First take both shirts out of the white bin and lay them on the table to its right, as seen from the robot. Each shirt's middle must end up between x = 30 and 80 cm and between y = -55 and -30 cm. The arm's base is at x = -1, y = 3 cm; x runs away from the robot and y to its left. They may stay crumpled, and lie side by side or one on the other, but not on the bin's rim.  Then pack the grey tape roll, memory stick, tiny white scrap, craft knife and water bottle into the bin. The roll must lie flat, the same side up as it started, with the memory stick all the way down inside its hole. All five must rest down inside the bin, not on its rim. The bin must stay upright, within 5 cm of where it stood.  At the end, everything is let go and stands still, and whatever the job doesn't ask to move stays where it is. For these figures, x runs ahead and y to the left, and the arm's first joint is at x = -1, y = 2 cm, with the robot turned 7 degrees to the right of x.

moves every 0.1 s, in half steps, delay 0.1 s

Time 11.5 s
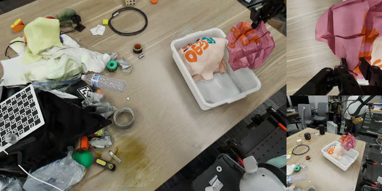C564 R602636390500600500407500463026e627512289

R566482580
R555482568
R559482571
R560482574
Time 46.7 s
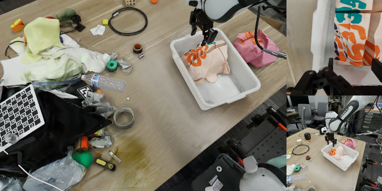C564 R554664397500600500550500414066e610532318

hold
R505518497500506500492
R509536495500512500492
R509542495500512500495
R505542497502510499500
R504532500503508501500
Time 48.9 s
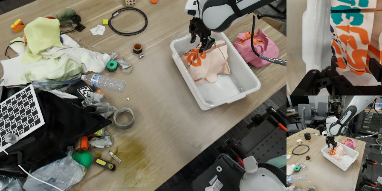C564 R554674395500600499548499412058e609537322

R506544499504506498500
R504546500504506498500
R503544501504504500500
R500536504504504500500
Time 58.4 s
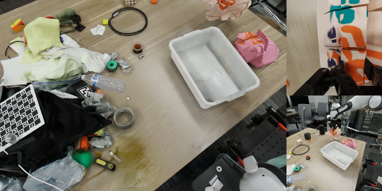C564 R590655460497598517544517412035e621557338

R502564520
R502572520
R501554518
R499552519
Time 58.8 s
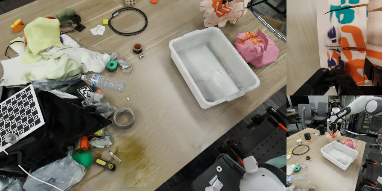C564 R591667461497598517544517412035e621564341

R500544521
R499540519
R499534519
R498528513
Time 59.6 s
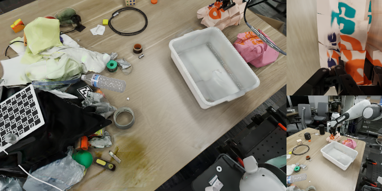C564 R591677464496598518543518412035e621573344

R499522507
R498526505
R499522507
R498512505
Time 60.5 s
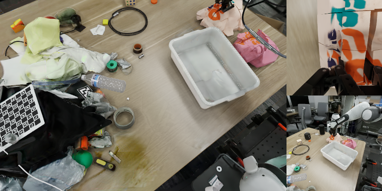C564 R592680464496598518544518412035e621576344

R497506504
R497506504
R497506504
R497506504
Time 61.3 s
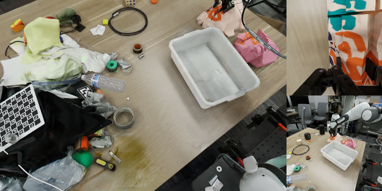C564 R592682464496598519545519413052e621577344

R496496502500500500508
R498492501
R498492501
R499492498
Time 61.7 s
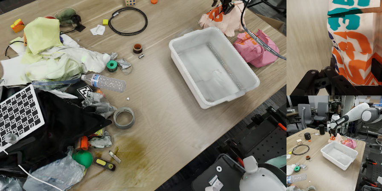C564 R591682465496598519545519413060e620578344

R499494498
R498494496
R500496496
R500496496
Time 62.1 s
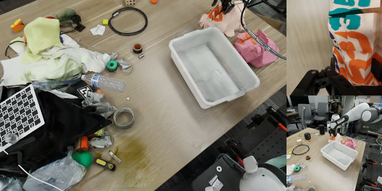C564 R591682465496598520545519413060e620577344

R499462489
R500428484
R489392463
R479370436
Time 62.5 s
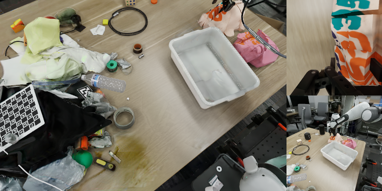C564 R591675466496598521545521413060e620573343

R465390410493502499500
R456418390490506499500
R453446380490508499500
R468472399491508500500
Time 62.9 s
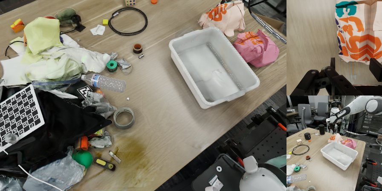C564 R583660457496598519545519413060e619557338

R468488403493508499500
R466496407496508500500
R455500404498508501500
R463500420500508500500
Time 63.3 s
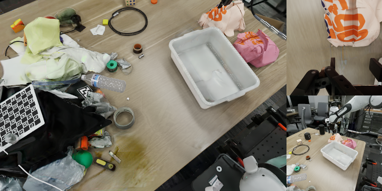C564 R578659447497599516543516411060e617550334

R460498417500508500500
R459496415500508500500
R456496410502508499500
R466496425502506499500
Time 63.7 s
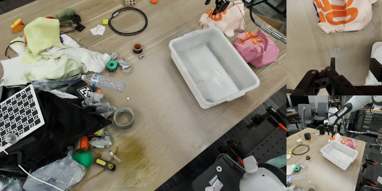C564 R570660437497599514540514410060e615545330

R465496423502506499500
R464496421502506499500
R458496414501508497500
R468496429504506498500
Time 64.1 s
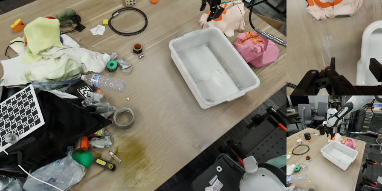C564 R562661426497599512537513408060e612540326

R465496426504506498500
R464496424504506498500
R459498415503506496500
R467496431504504498500
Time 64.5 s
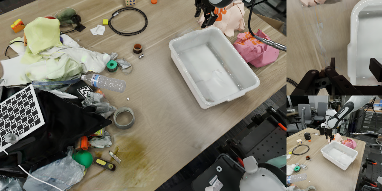C564 R556661418497599511535511407060e610538323

R466494428504504498500
R465494426504506498500
R458496418504506498500
R468496433504506498500
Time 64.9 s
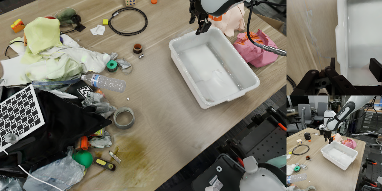C564 R549662409498599510533510406060e607535320

R465496430504506498500
R463496427504506498500
R457498421504506500500
R467496434504504500500
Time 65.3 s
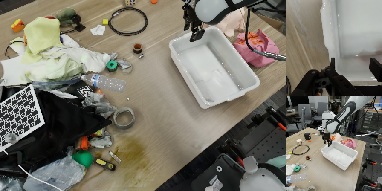C564 R541662398499600509530509405060e604533316

R466496432504504500500
R464496429504506500500
R455496420504506500500
R464496433
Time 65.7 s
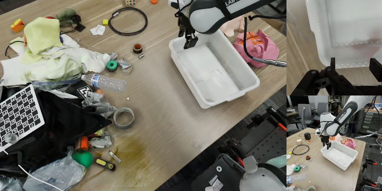C564 R535663390499600508528508404060e602532313

R463496431503504501500
R461498428
R455500422503506501500
R464500433
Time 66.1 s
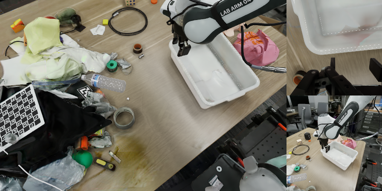C564 R528663381500600507526507404060e599531310

R462500430503504501500
R459502429503504501500
R455504420503506501500
R465502435
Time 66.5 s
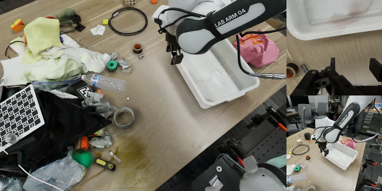C564 R521665371500600506524506403060e596531307

R463504431503504501500
R460508431503504501500
R454512423501506502500
R463510436
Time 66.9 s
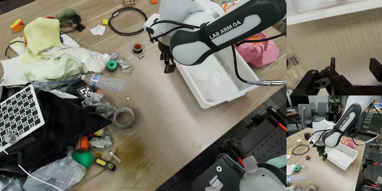C564 R514666361500600505521505402060e593531305

R460516435
R457520432501504502500
R450524425501506502500
R460522438
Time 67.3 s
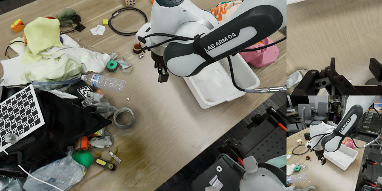C564 R508667351501600503519503402060e590531302

R455522438
R451522438501504502500
R441524429501506502500
R450520445
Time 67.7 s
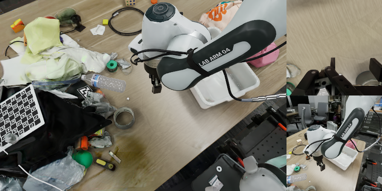C564 R503670342501600503517502401060e587533300

R446522443
R445524441501504502500
R438526431501506502500
R448522446
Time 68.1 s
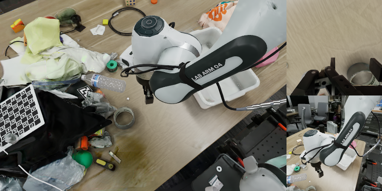C564 R496672333501600502514502401060e583535298

R446522443501504502500
R444522439501506502500
R439524433501506502500
R450522445
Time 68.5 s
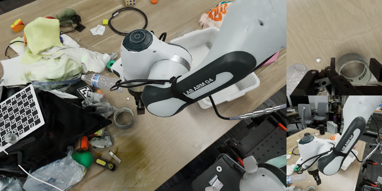C564 R489675324500600501512501401060e579537296

R454520448500504500500
R457520455
R461518457
R466516462500504500500
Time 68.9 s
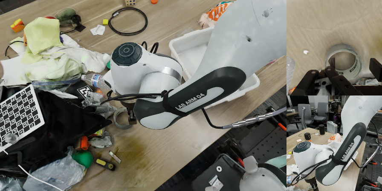C564 R483677317500600500511500401060e575540294

R472514465
R479510473
R481508478
R484508479
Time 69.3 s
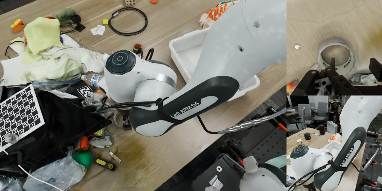C564 R480678313499600500509500400060e573542293

R484508479
R485508476
R485508476
R486506478
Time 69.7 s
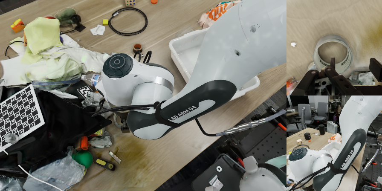C564 R478679311499600500509500400060e572543292

R489506483
R492504489
R495504491
R496504493
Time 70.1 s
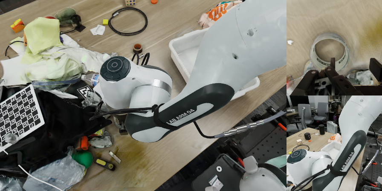C564 R477679310499600500509500400060e571543292

R498504492
R498504492
R497504495
R498502496
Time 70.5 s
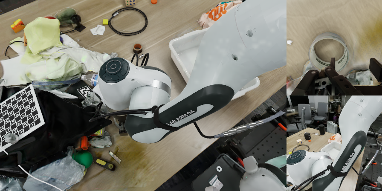C564 R477679309500600501509501400060e571544292

hold
hold
hold
hold
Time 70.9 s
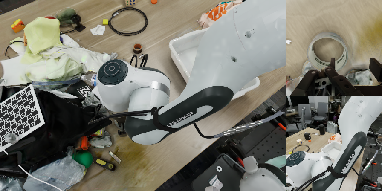C564 R477680309500600501509501400060e571544292

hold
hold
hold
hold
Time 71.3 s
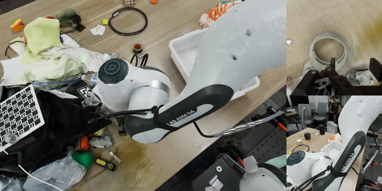C564 R477680309500600501509501400060e571544292

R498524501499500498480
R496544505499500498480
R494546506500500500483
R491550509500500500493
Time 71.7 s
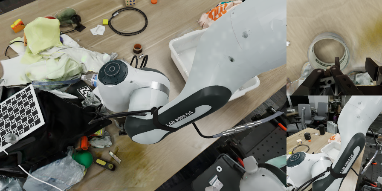C564 R478684309502600500509500400040e569547293

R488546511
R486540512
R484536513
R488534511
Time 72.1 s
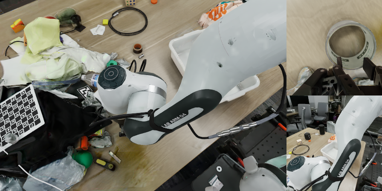C564 R477687309502600499509499400040e568550294

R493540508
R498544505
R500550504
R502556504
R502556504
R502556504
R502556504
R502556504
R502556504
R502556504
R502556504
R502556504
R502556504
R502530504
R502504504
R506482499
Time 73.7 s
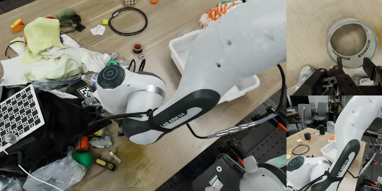C564 R476688310502600499509499400040e568550294

R511458494
R525454475
R543454454
R556482445
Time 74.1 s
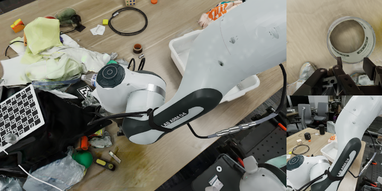C564 R476684308501600499509499400040e569548293

R560506447
R546514464
R532526478
R520526491503500505500
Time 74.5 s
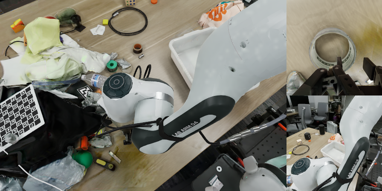C564 R482687301503600499509498400040e570545292

R511528499503500505500
R508528502503502505500
R505528504505502504500
R505526504505502504500
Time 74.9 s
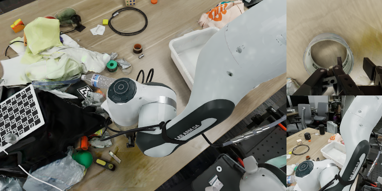C564 R484690300503600498509498400040e569546292

R502522504505500504500
R501522502505500504500
R499520503506500506500
R497516504506500506500
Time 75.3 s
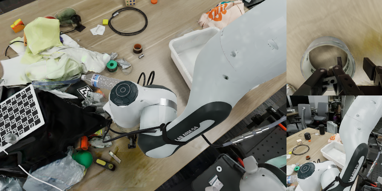C564 R485693300503600498509498400040e568548292

R497510504505500504500
R498506505505502504500
R497502506503502505500
R497500506503502505500
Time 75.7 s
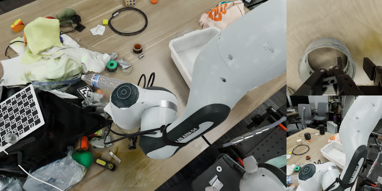C564 R485694300502600499509498400040e568549292

R496500505503500505500
hold
hold
R505502497
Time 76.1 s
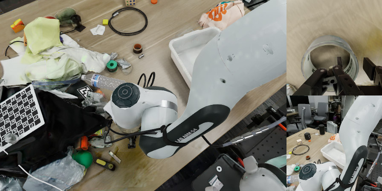C564 R484695301500600500509500400040e568549292

R505500497
R504498500
R503496501
R502496499
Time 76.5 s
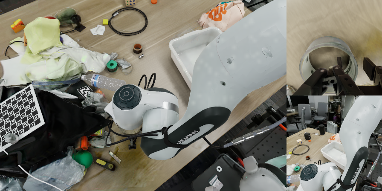C564 R484695301500600500509500400040e567549291

R502496499
R502496499
R502496499
R502496499
R502496499
R502496499
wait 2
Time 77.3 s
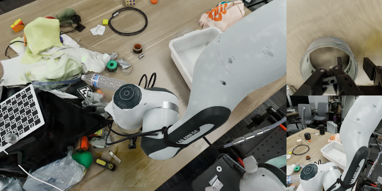C564 R484695301500600500509500400040e568548291

hold
hold
hold
R500500500500500500460
R500500500500500500460
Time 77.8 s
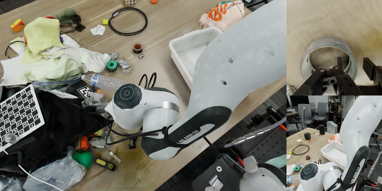C564 R485695301500600500509500400032e568548291

R500500500500500500463
R500500500500500500473
R500500500500500500483
R500500500500500500493
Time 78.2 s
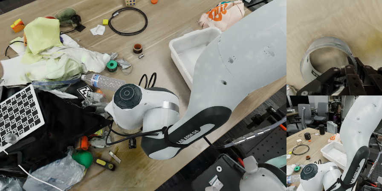C564 R484694301500600500509500400004e568548291

hold
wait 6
R508474498
R517448498
R536408508
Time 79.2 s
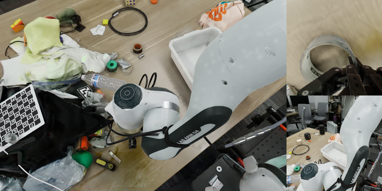C564 R485692301500600500508500400004e570544291

R558374519
R583368544
R604372567
R606402575
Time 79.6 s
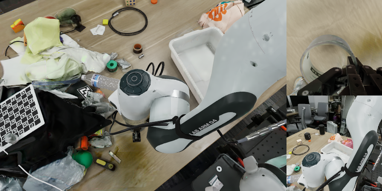C564 R494676308499600500507500400004e580534291

R598432572
R587452564
R561470542
R554472541
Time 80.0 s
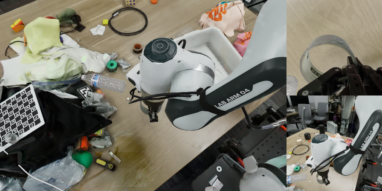C564 R505670318500600500507501400004e589527292

R552470547
R555466556
R547470550
R548468551
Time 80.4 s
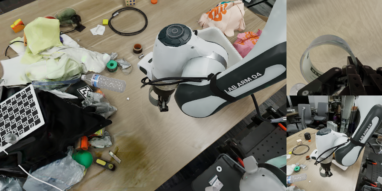C564 R513667327500600500507500400004e594524294

R551468552
R556466558
R547470550
R549470553
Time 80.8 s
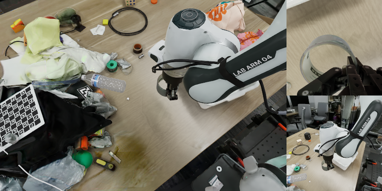C564 R521664335500600500507500400004e599522295

R553472556
R558472562
R548476551
R552478554
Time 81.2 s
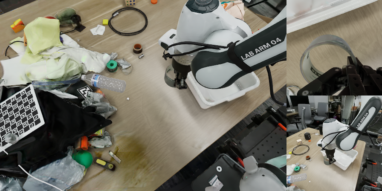C564 R528662344500600500507500400004e603520295

R555478556
R562478564
R552480554
R553482556
